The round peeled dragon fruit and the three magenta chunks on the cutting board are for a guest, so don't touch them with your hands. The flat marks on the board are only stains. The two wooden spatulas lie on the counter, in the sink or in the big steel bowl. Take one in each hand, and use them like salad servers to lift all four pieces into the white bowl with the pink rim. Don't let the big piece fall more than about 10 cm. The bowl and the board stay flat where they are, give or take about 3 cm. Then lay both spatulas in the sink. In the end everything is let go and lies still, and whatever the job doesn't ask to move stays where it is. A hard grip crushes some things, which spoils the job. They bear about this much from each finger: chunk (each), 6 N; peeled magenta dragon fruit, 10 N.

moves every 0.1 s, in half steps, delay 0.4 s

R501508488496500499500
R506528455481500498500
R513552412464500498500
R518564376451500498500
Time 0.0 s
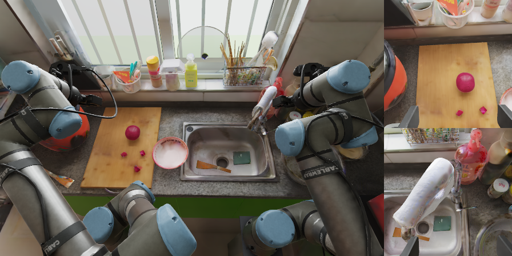C556 R581651377499588547600502499088 L398650381501587549600501496087

R518560363450500500500
R516546372454500501500
R511528408469500502500
R505510456486500499500
R501502488
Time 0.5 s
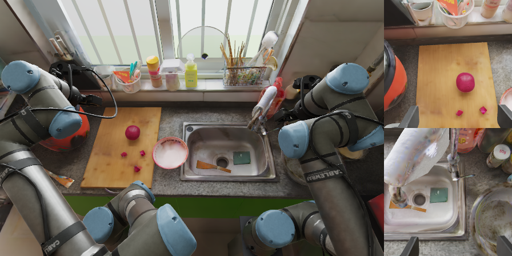C556 R583661360500597526600500499088 L398650381501587549600501496087

hold
hold
hold
L493504500
L471518496496502502500
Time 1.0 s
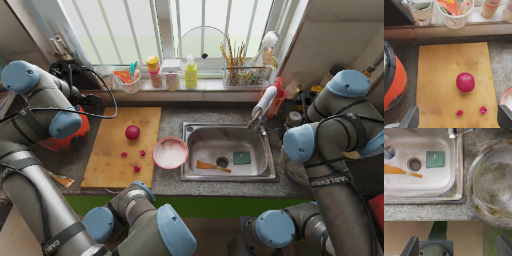C556 R585665346500600509600500499088 L398650381501587549600501496087

L441538488492502504500
L413560480489504504500
L392576467488504506500
L378588453486508505500
L372594437485508504500
L372598424487508500500
L383598412488508499500
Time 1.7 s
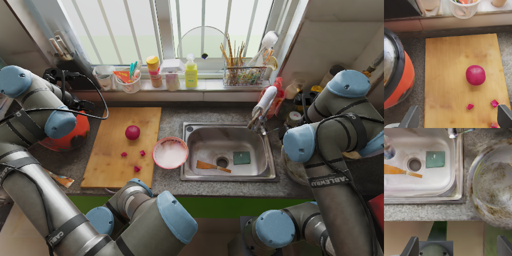C556 R585665346500600509600500499088 L387657378500589545600503494087

L397592408492510497500
L414586408494510495500
L430576413496508495500
L448564426498506496500
L464548441500506497500
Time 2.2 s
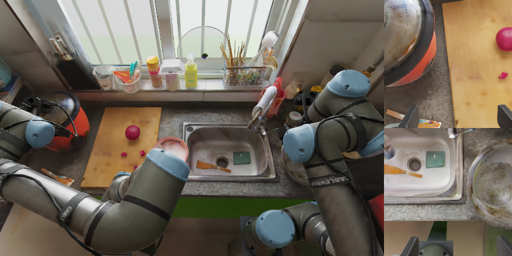C556 R585665346500600509600500499088 L361676365501593537599504488087

L480530463
L490512483
L498502496
hold
hold
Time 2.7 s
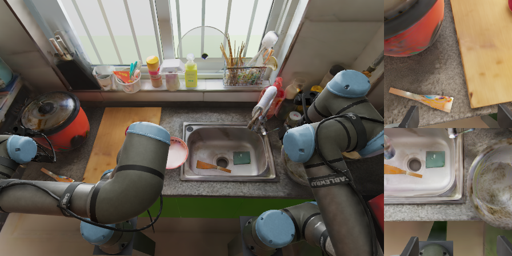C556 R585666346500600509600500499088 L346693346506594534598500482087

hold
L497502500500502500500
L494506501497510500500
L488512499496520499500
L484520498494530501500
L478528499496540499500
L476536499494548498500
L472542501494558498500
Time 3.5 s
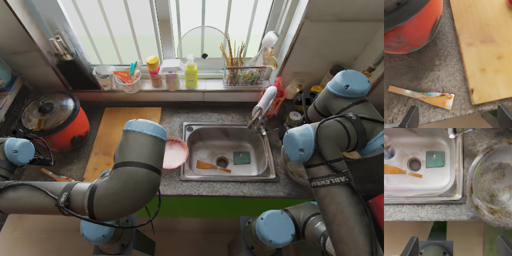C556 R585666346500600509600500499088 L345695344508594533597500478087

L470550500494564498500
L469558502495568496500
L468564503498572493500
L468572503499574492500
L468576506500576490500
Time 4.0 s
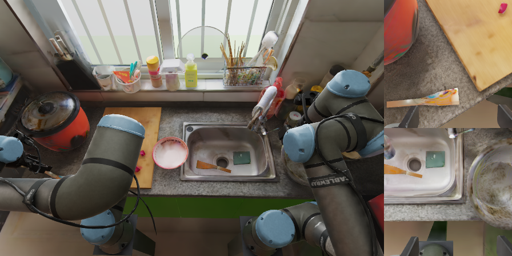C556 R585666346500600509600500499088 L340702344519595524584497445087

L471580506501576488500
L474580508504576485500
L478580506505572484500
L481580508505568484500
L485578506506562485500
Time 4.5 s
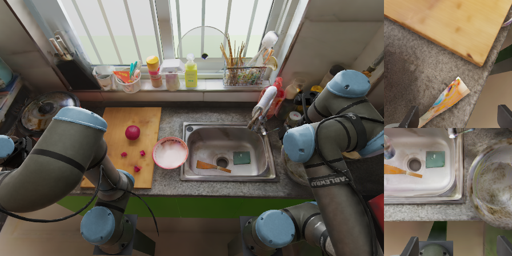C556 R585666346500600509600500499088 L333718344534594507540492409087

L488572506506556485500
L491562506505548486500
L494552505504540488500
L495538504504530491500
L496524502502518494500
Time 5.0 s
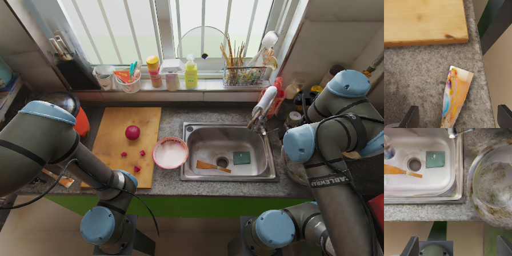C556 R585666346500600509600500499088 L329734346544589491490494401087

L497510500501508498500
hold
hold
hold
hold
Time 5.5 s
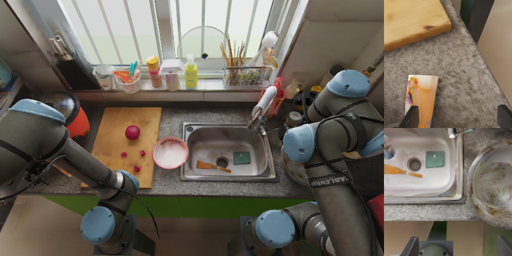C556 R585666346500600509600500499088 L327745346547586481462500408087

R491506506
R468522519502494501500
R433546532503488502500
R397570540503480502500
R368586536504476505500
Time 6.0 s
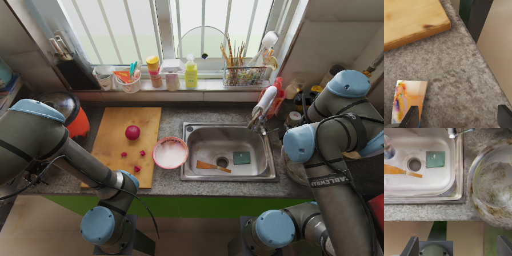C556 R585666346500600509600500499088 L327745347547586480461500408087

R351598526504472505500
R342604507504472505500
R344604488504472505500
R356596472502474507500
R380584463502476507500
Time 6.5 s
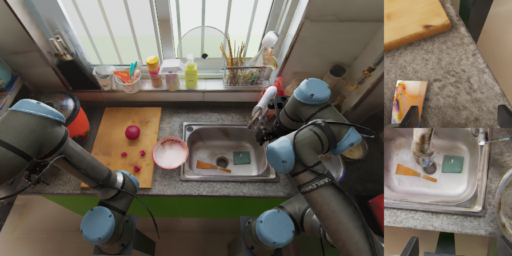C556 R569677352498599510600501509088 L327745346547586480461500408087

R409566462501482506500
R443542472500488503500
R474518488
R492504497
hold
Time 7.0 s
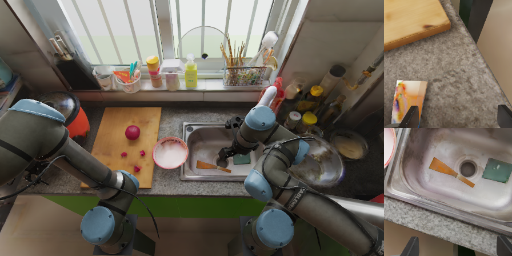C556 R536699349491599511595506530088 L327745346547586480461500408087

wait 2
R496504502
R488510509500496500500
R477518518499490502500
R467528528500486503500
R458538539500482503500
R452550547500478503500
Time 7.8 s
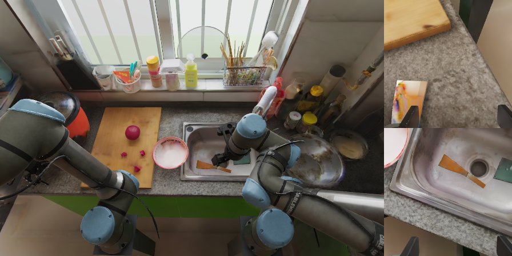C556 R528704346489599511594507535088 L327745346547586480461500408087

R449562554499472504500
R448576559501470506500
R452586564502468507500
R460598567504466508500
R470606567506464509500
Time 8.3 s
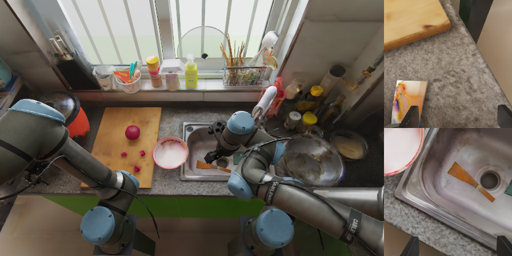C556 R521711353486598510589508545088 L327745346547586480461500408087

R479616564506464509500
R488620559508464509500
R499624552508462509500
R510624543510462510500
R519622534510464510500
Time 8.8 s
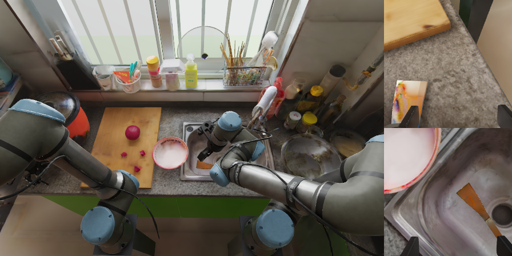C556 R510733369477597507572512569088 L327745346547586480461500408087

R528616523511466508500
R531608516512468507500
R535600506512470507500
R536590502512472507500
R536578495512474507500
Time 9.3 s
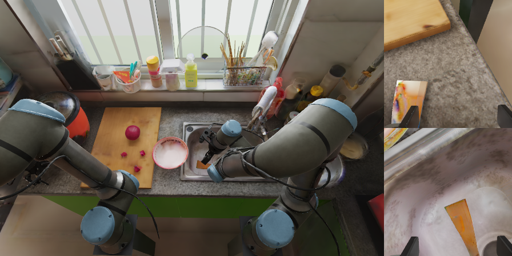C556 R511761379468594507548510587088 L327745346547586480461500408087

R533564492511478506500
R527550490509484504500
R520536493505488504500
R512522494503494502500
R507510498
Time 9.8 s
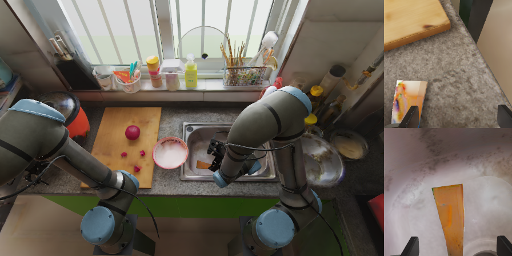C556 R519781380461592508527503596088 L327745346547586480461500408087

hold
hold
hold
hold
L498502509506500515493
